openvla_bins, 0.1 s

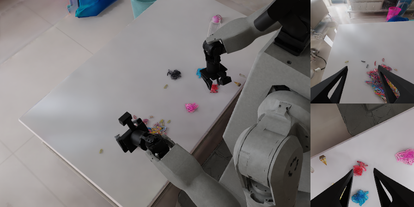R 268 -83 1411, 16 71 68, -89 41 -21, 49. L -119 108 1190, -60 -17 78, 68 -62 39, 77. Camera 1209, 0 -52 -85

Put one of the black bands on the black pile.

129 122 126 125 133 140 252 126 127 129 122 133 126 193
